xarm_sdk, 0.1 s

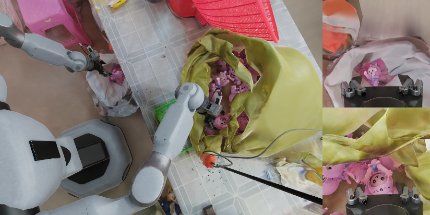R 735 -137 69, 42 -47 -78, -78 -62 -5, 70. L 319 446 -230, 38 6 -92, 16 -99 0, 84. Camera 441 -126 1054, 7 16 -98, 92 -39 0
right.set_servo_cartesian([735.3, -137.1, 69.3, -176.2, -38.6, -54.1])
right.set_gripper_position(667)
left.set_servo_cartesian([319.4, 445.8, -229.8, 179.8, -22.4, 9.4])
left.set_gripper_position(797)

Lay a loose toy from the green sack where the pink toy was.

right.set_servo_cartesian([735.3, -137.8, 69.3, -176.5, -39.0, -53.9])
right.set_gripper_position(621)
left.set_servo_cartesian([314.0, 443.2, -213.7, 179.7, -22.3, 9.3])
left.set_gripper_position(805)
